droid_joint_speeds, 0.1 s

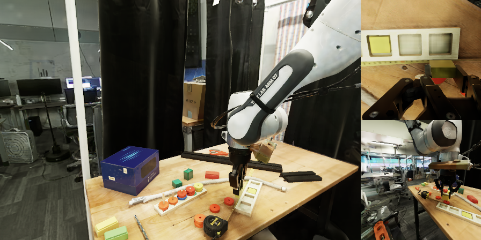R joints -12 -3 1 -148 1 145 -24, 430 -90 69, -2 -1 -100, -21 98 0, 32. Camera 134 472 482, 70 -67 -25, -70 -72 -2

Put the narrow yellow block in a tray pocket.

[0.01, -0.06, -0.03, -0.21, 0.07, 0.17, -0.11, 1.00]
